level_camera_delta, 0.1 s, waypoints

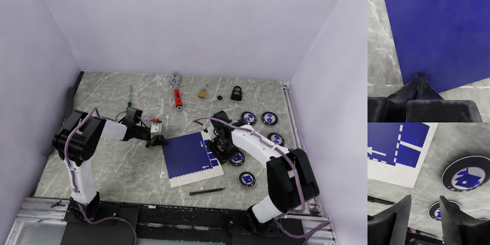R 177 858 356, -4 99 12, 82 -4 58, 39. L -74 900 458, 92 40 -4, -4 0 -100, 0. Camera 920, 1 85 53, 100 -1 0

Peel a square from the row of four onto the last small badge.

R473503519500527506501 L487521495493496509500
